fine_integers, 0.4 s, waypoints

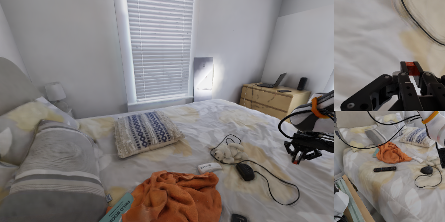R 572 -339 103, 1 0 -100, 83 55 1, 15. Camera 281 422 600, 88 -28 -38, -32 -95 -2
57164,-33932,10291,14822,27555,110,1535

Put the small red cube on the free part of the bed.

56358,-41056,9330,14857,27742,47,25
